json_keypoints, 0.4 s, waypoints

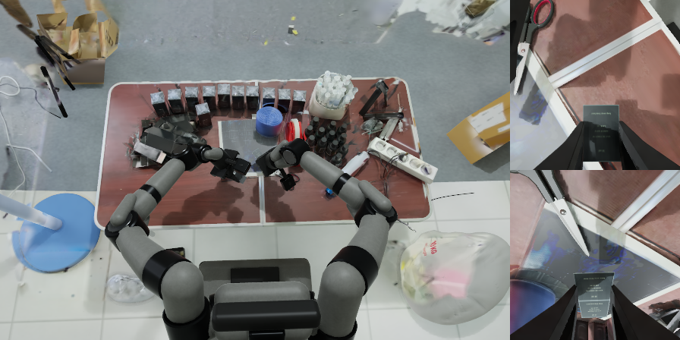R 482 -38 72, 28 23 -93, -59 81 3, 27. L 428 57 78, -29 -52 -81, -87 49 -1, 27. Camera 26 29 1272, 34 -2 -94, -2 -100 2
{"right": {"points": [448.0, -66.3, 183.6, 495.4, -56.9, 71.3, 467.9, -19.3, 72.5]}, "left": {"points": [462.0, 119.0, 174.8, 407.4, 68.2, 78.0, 448.1, 45.3, 78.3]}}

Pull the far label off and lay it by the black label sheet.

{"right": {"points": [495.4, -55.5, 175.3, 537.3, -51.2, 61.6, 522.6, -18.5, 63.0]}, "left": {"points": [423.7, 112.1, 156.1, 374.1, 56.0, 60.6, 406.5, 39.4, 60.5]}}
